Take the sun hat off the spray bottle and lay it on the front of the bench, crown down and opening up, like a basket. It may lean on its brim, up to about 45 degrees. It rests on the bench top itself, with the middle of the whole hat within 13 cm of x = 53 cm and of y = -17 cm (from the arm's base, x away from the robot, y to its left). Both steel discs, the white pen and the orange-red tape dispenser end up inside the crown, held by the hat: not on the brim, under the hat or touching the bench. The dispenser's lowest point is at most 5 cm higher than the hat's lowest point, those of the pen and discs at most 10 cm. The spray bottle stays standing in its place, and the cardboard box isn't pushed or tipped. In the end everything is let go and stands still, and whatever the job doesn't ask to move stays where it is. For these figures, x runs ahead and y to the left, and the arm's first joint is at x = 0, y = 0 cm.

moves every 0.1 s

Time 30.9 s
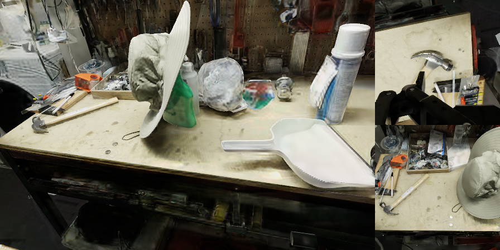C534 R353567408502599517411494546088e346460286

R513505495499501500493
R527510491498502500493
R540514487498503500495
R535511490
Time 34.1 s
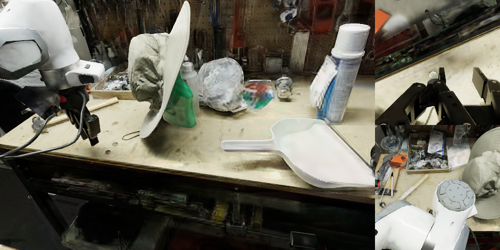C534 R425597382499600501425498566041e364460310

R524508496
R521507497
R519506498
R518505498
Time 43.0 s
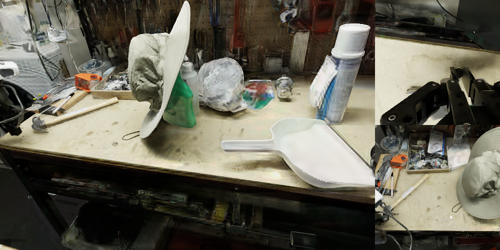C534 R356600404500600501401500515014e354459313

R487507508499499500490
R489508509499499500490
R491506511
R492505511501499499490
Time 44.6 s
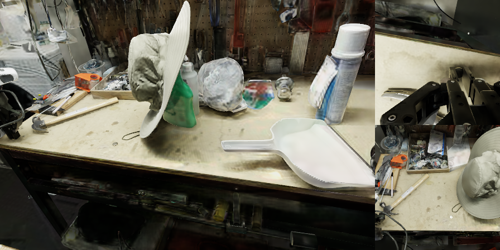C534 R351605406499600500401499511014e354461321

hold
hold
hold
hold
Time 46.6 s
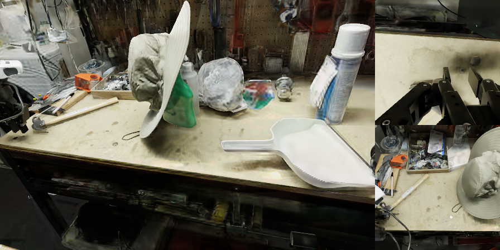C534 R360600407501600501403501525030e355460316

R541485484499522501500
R541490483499523501500
R540492483499522502500
R542492484499522502505
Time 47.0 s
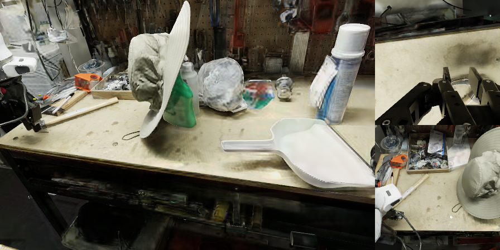C534 R374598404501600501410501543031e356459312

R543492484499523502505
R540491485499522502500
R541491485499522501500
R541491486499523501500
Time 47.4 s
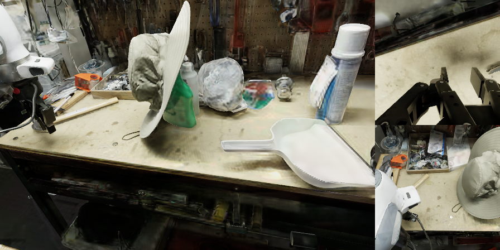C534 R387597400501600501420500559036e357459311

R540490487499522501500
R542490488498522501500
R544490488498522501500
R543491489498521501500
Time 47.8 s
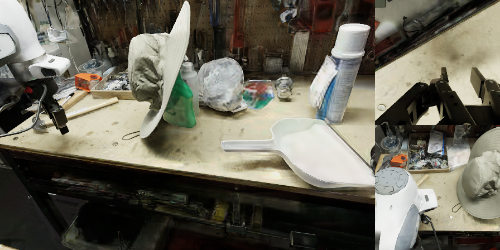C534 R400596396501600501433499574036e359459311

R545492490498521501500
R546494490498522501500
R545496491498521501500
R546501491498521501505
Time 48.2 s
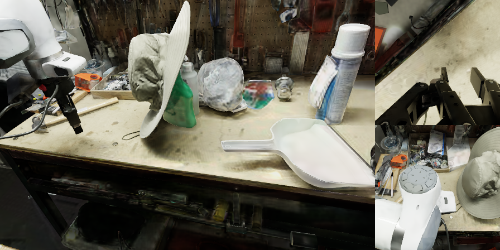C534 R413594393501600502448499585036e361459311

R547504492497520501505
R545506492497519502500
R532505496497515502500
R527508497497512502500
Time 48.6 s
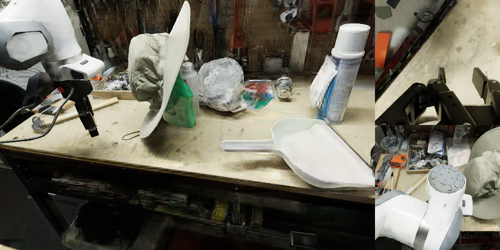C534 R425595390501600502461499592041e365460314

R522509498498511502500
R520510498498510501500
R519509498498510501500
R518508500499509501500
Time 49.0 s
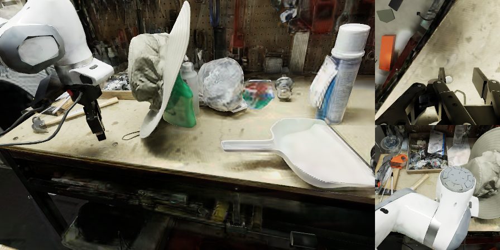C534 R430598389501600500467500595041e368461317

R516507501499508501500
R515506502500507501500
R513506502500507501500
R513506502500507501500
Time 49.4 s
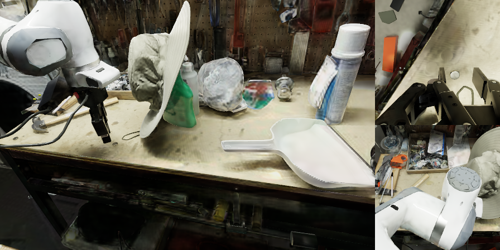C534 R434600388500600499471501596041e370462319

R512505502501507500500
R510504503501506500500
R507503504501505501500
R505501504501505501500
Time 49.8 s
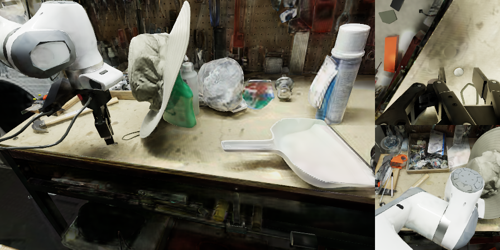C534 R436601387501600499473501596041e371463320

R504501504501504501500
R503500504501504501500
R503500504501504501500
R502501504501504501500
R502501503
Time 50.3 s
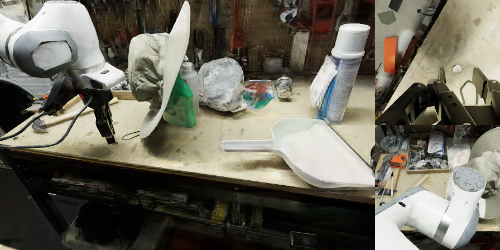C534 R436601388500600500475500597041e372463321

hold
hold
hold
hold
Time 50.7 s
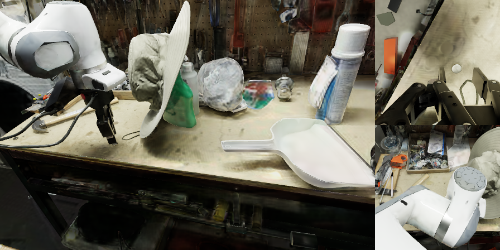C534 R437601388500600500476500597041e373463321

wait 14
R499503500
R498508501
R498508501
R498511501
R499513501
R499514502
R499514502
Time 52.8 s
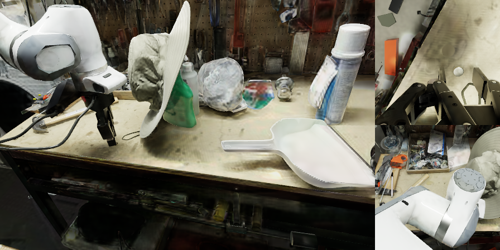C534 R437603388499600499477500597041e373464322

R500513503
R499512503
R499511503
R499510503
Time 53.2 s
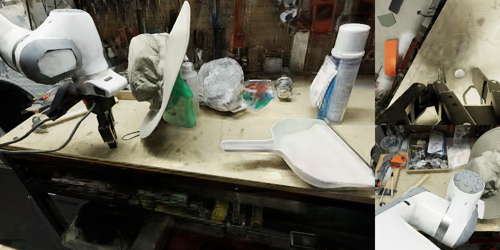C534 R437605388499600499477501597041e374464324

R499509503
R499508503501499499489
R499507503501499499489
R499506503501499499491
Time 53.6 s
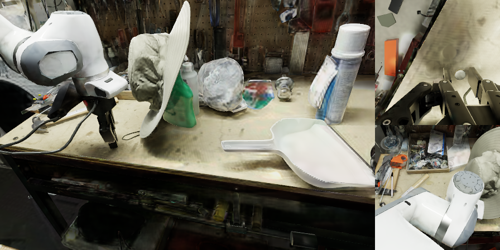C534 R437606388499600499477501597029e374464324

R499506503
R499506503
R498505502
R498504502
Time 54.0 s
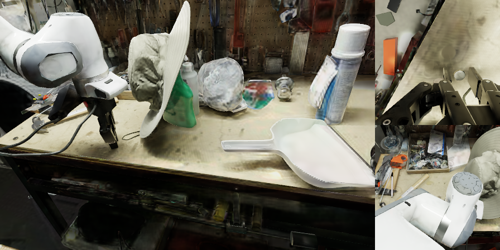C534 R437606388500600500477500597029e375465324

R499503501
R499503501
R499503500
R499503500500500500471
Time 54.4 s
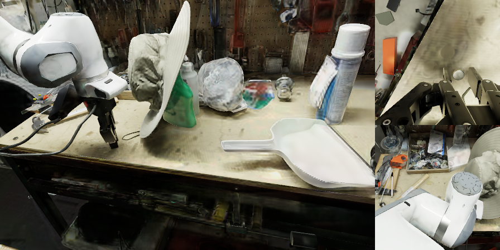C534 R437606389500600500476500597029e375465324

R499503500500500500471
R498503500499500501474
R498504499499500501483
R500500500500500500500
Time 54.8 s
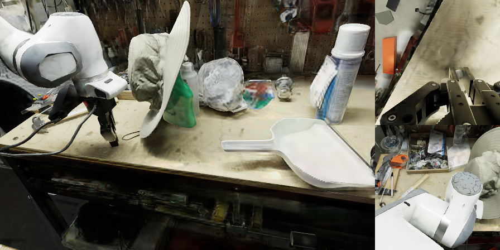C534 R437606389501600501476500597014e375465324

hold
hold
R500500500500500500514
R480488503500495500486
R460476507500489500486
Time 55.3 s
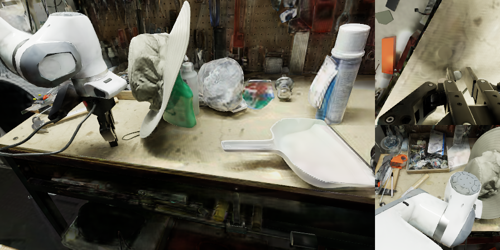C534 R435606390501600501474499597017e374464324

R448472507500485500481
R444470504499484500486
R448469499499484500486
R466472493499488499486
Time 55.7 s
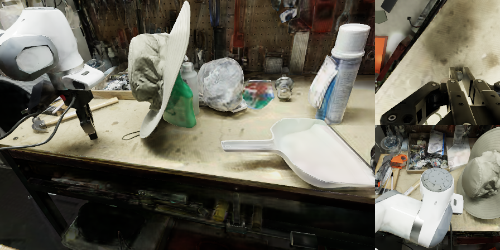C534 R420603395500600502462498592014e368462321

R468475492498488499490
R467477493498486499490
R460478496498484499490
R468479495498487499490
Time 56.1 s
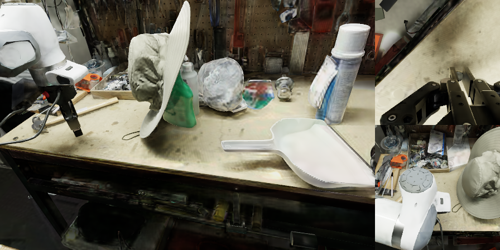C534 R407600397499600502449498586014e363460316

R467479495498487499490
R466478496498486498490
R461478497498484498490
R469479496498487498490
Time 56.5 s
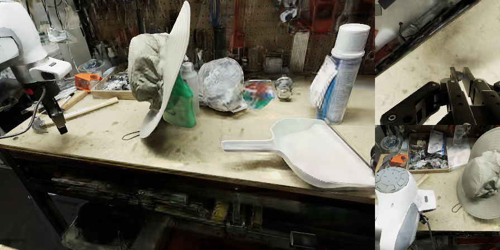C534 R395598399499600502438498578014e360459313

R468479496499487499490
R467479496499486499490
R462479497499485499490
R469480497498488499490
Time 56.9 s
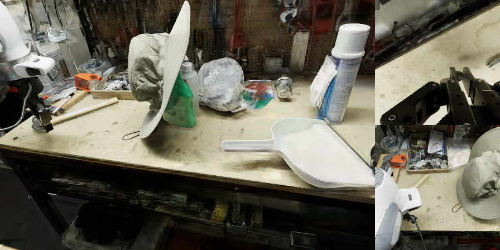C534 R384596401500600501427499569014e357459310

R467481497498488499490
R465481498499486499490
R461482499499485500490
R459491500499483500490
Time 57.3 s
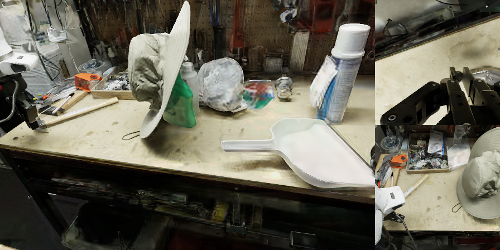C534 R372595403500600501418499557014e354459309

R462498499499482500490
R473501498499486500490
R486508499499489500490
R496513501500492500490
